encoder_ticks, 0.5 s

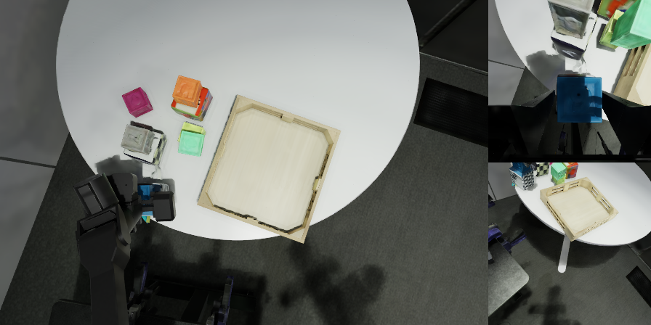R joints 42 115 80 -36 7 19, 343 279 116, 31 12 -94, 37 -93 0, 68. Camera 416 48 942, 10 3 -99, 32 -95 0
2522,3359,2954,1641,2125,2263,68

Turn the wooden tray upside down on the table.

2525,3313,2967,1580,2123,2255,70
